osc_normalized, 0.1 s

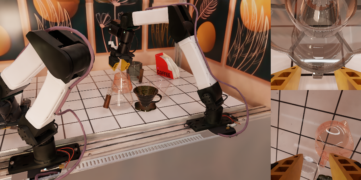R 398 -47 126, 16 24 -96, 24 -95 -20, 41. L 196 391 28, 60 -1 -80, -2 -100 0, 50. Camera -615 256 467, 86 -33 -39, -36 -93 1

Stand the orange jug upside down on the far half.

[0.011, 0.018, -0.059, 0.000, 0.000, 0.000, 0.09, 0.000, 0.000, 0.000, -0.001, -0.003, 0.000, -0.16]
